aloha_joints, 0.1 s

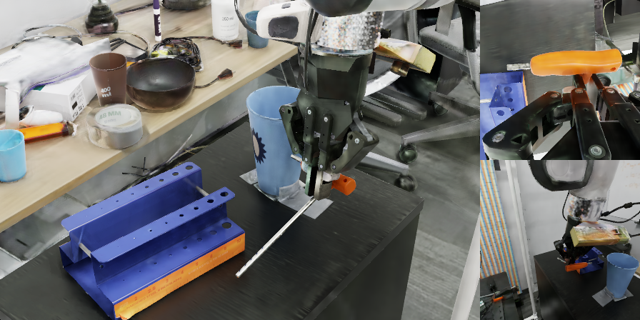R joints 13 -12 -23 -149 9 131 -96, 397 -33 116, -8 21 -98, -98 16 11, 11. Camera 35 530 614, 53 -62 -57, -76 -65 0
[0.222, -0.213, -0.404, -2.593, 0.157, 2.278, -1.681, 0.13]

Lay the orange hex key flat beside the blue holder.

[0.259, -0.119, -0.506, -2.636, 0.457, 2.380, -1.972, 0.00]
